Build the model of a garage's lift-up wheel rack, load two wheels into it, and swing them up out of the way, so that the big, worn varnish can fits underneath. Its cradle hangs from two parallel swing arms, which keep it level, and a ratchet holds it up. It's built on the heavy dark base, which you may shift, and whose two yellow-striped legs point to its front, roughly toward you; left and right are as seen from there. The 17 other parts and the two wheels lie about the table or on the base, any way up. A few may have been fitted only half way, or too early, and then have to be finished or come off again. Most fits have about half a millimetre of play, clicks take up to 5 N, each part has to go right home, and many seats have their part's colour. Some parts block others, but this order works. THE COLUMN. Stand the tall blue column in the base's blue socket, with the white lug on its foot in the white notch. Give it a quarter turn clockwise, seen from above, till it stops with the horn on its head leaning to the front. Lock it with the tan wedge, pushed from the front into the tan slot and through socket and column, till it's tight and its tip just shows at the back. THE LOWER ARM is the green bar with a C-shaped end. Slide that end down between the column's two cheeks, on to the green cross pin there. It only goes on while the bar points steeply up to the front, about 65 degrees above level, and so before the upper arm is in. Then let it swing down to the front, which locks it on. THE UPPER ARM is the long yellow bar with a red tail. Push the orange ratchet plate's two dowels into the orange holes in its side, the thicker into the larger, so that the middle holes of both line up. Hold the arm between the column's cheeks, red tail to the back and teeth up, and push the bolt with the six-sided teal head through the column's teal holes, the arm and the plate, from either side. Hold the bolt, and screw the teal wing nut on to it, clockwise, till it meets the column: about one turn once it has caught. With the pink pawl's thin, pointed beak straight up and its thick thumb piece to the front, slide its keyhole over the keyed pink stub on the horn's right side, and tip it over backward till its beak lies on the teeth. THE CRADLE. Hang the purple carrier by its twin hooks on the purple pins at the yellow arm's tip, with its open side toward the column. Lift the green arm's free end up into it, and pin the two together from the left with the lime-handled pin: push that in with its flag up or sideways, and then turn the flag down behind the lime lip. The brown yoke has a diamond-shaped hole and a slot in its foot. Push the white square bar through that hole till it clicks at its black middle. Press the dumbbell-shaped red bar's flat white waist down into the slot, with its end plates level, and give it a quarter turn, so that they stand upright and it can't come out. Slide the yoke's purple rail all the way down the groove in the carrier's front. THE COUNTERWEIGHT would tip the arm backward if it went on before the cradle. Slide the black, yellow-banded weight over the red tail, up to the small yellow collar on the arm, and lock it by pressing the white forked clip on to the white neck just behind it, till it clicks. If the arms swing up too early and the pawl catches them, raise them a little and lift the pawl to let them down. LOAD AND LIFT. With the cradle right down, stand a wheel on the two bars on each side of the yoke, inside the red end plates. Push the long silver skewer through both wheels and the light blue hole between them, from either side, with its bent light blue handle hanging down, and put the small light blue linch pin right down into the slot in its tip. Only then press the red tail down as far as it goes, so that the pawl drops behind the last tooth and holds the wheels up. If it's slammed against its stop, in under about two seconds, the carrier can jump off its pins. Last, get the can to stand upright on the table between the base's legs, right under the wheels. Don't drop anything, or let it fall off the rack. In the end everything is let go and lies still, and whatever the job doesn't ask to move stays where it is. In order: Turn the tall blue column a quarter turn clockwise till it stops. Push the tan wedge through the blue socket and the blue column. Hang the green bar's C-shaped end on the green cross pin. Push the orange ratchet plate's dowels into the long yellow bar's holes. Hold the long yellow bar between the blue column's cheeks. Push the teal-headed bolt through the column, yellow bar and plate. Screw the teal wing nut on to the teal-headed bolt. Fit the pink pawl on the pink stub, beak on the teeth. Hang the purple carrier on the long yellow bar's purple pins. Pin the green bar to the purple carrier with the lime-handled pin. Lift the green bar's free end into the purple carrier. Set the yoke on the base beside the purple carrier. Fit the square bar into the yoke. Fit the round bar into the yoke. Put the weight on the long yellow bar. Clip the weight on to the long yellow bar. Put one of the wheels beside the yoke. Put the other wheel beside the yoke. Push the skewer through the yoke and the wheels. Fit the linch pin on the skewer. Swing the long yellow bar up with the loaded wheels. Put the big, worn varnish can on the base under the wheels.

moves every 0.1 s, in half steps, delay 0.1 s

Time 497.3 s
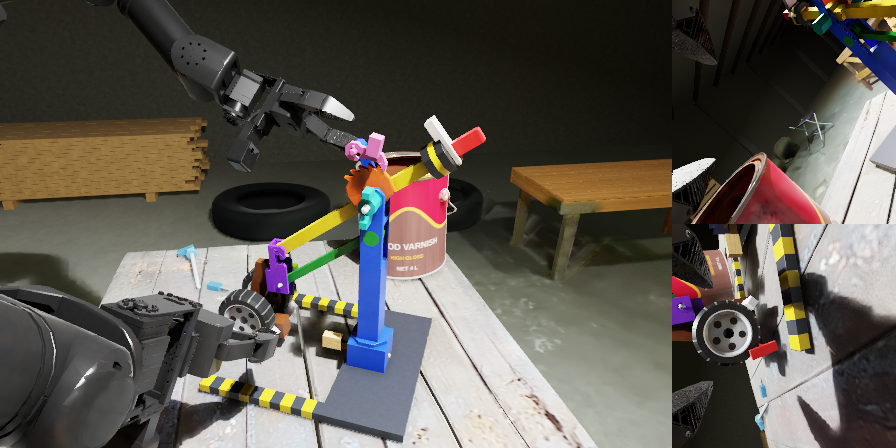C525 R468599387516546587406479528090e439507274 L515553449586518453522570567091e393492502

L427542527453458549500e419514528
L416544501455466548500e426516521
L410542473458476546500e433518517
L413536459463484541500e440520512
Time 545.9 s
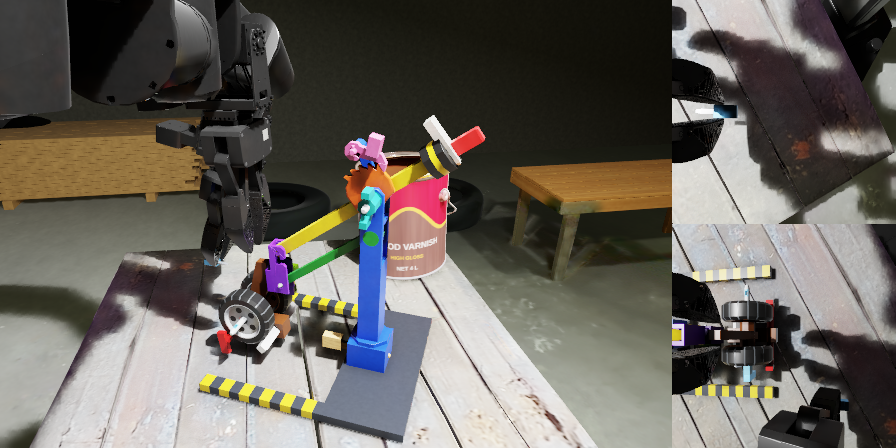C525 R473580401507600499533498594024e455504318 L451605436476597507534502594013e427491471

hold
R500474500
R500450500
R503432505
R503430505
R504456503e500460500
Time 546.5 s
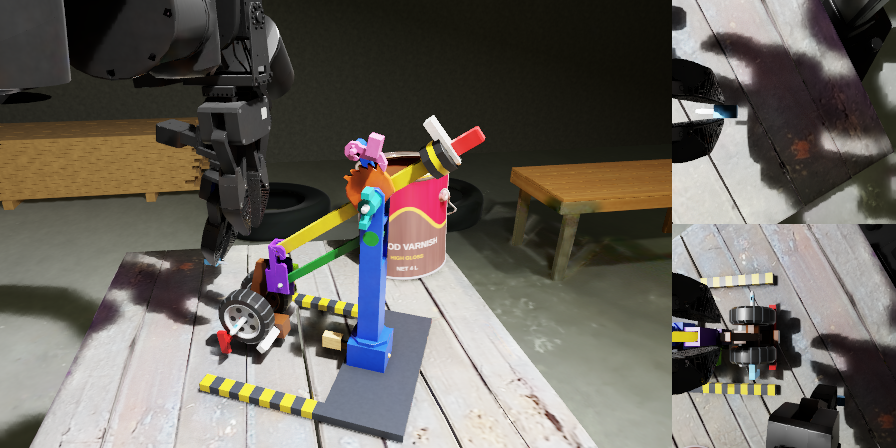C525 R472571401506600499533499594024e455501317 L451605437476597507534502594013e427491471

R504482503e500470500
R502496498
hold
hold
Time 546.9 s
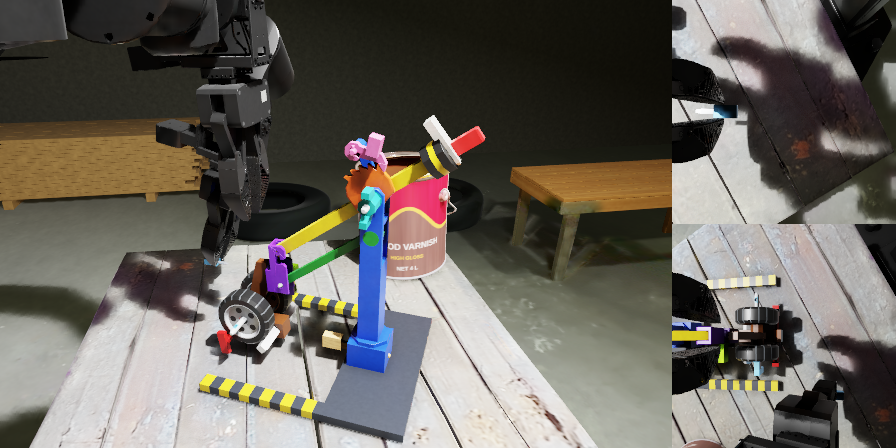C525 R473568401506600499533499594024e456497317 L451605437476597507534502594013e427491471

hold
R508498500503498495500e499496494
R532500492507492485500e498492473
R559500482514482472500e495488446
R573496474520474463500e488482422
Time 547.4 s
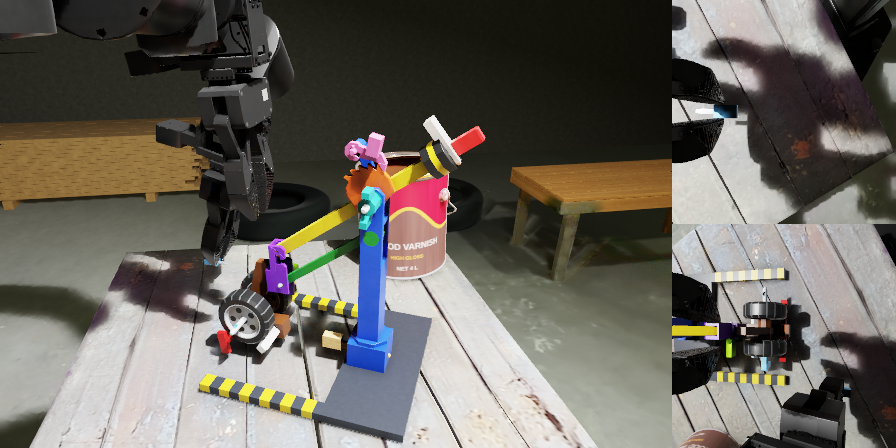C525 R475568401511599502530494595024e455496315 L451605437476597507534502594013e427491471

R564490467521466459500e479478404
R540488464522458462500e469478393
R508490463522452466500e458482387
R474492460520450472500e448484389
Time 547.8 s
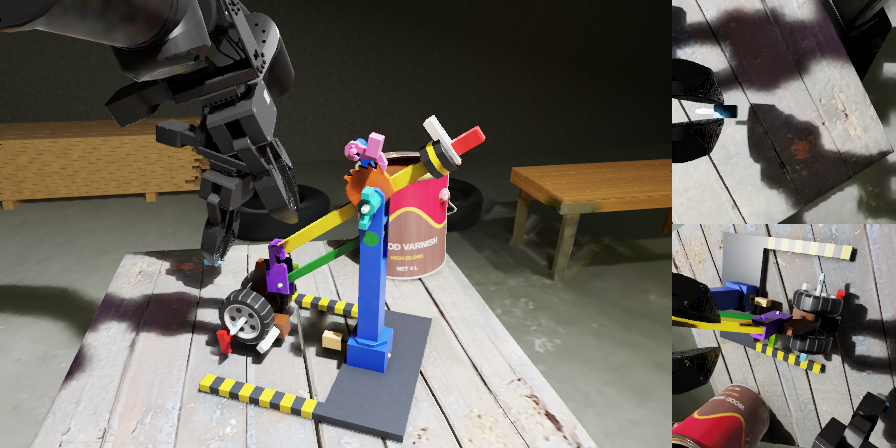C525 R488565396536589528496471596024e450492294 L451605437476597507534502594013e427491471

R440496463519450479500e440488395
R422500465517454487500e440494408
R414502470514460493500e444498425
R425502476511470498500e454500445
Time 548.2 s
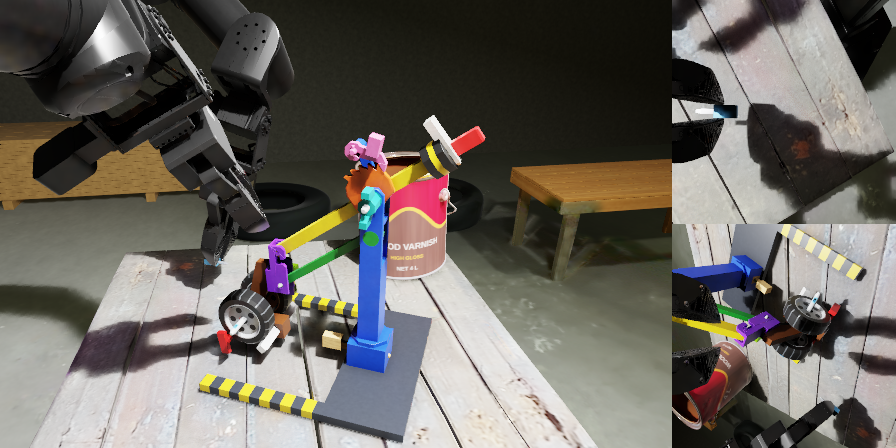C525 R478564390534579550463462585024e440490276 L451605437476597507534502594013e427491471

R452502486506482499500e472502468
R483500492502494498500e488500487
R496500497
hold
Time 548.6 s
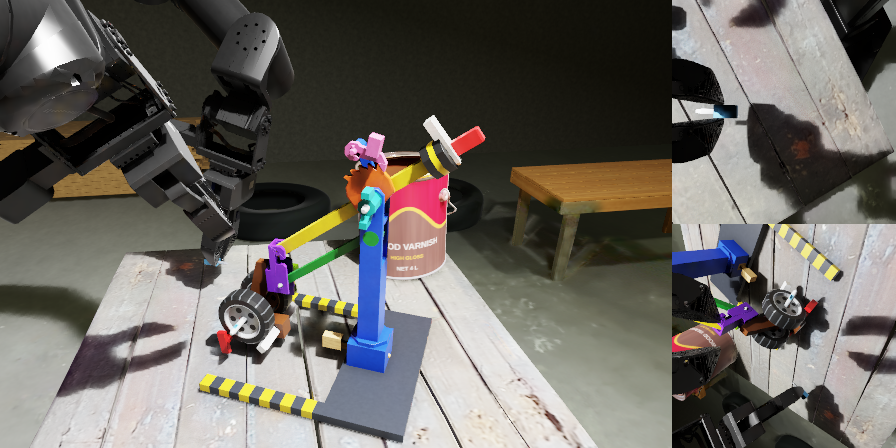C525 R467565387527576559451458577024e434490268 L451605437476597507534502594013e427491471

hold
hold
L491502492498498502490e500502502
L472504469488488508490e494508511
L450504438474476515490e486518526
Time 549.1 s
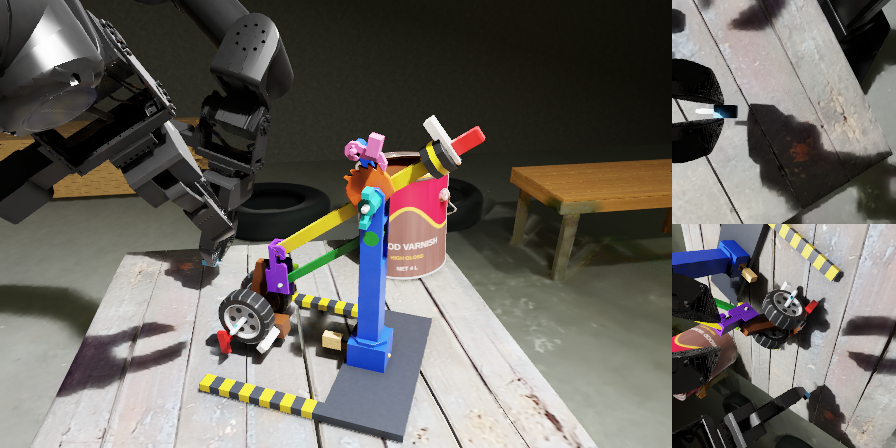C525 R468565387528576559451458577024e434490268 L450605436475597506534503594013e427491471

L431500410460464524490e477528540
L424486384451452530490e469536551
L433466371444442533490e459538559
L452444369442434535490e448540563
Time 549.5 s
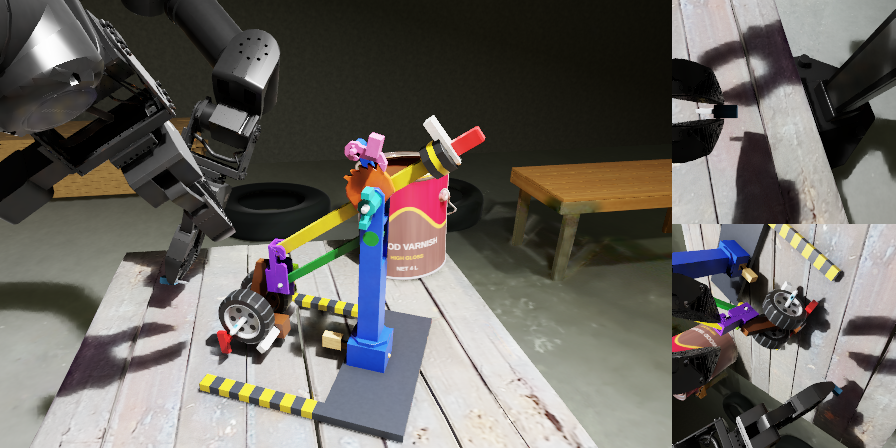C525 R468565387528576559451459577024e434490268 L436602414462587468502536593014e422496479

L481424377441426539490e439542565
L515410399442420541490e433542564
L547408430446416542490e426540560
L573414466451416541490e423534555
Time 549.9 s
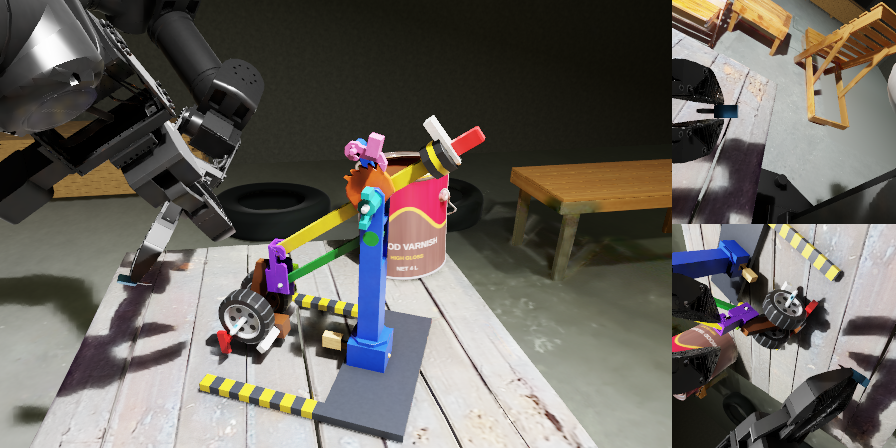C525 R468565387528576559451459577024e434490268 L435586391475552419445561557014e410504491

L587430502457416540490e420530549
L591452532463420539490e421524543
L585472553470428537490e427520534
L572490564475438533490e435514527
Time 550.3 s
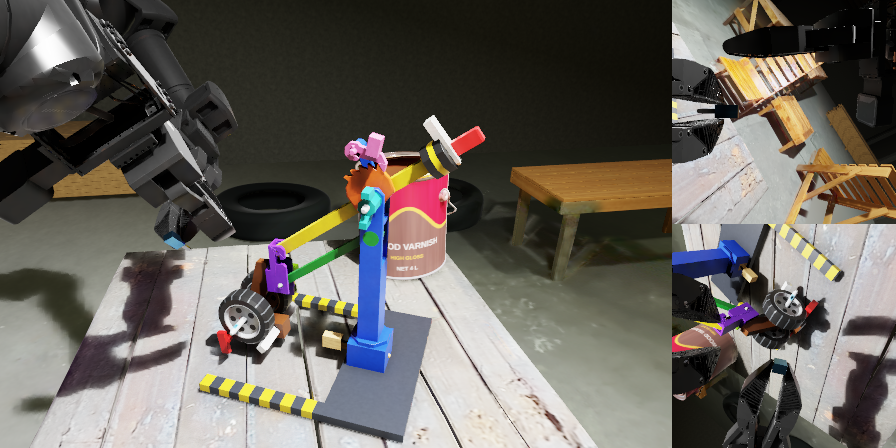C525 R468565387528576559451459577024e434490268 L454572392518523404413548495014e396509500

L556500565482450529490e444510521
L537508555487462522490e458506516
L521504535494476511490e474502509
L505504513497490504490e489500504
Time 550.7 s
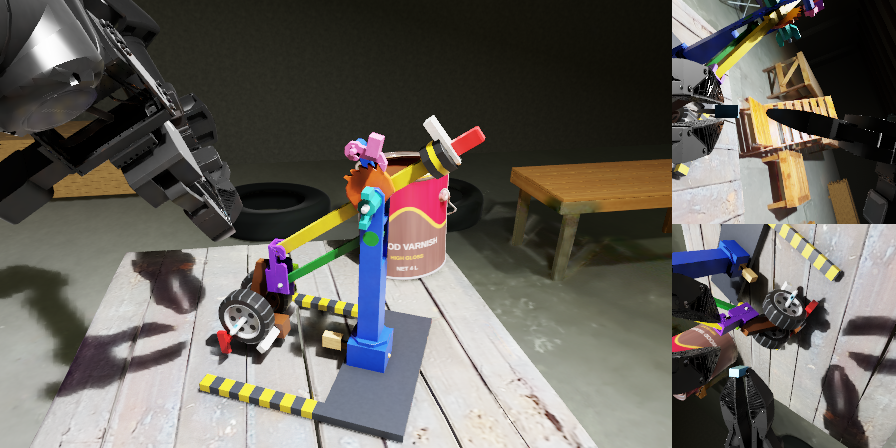C525 R468565387528576559451459577024e434490268 L464571403544518412413530462014e386511504

L499504504
hold
L500504502
hold
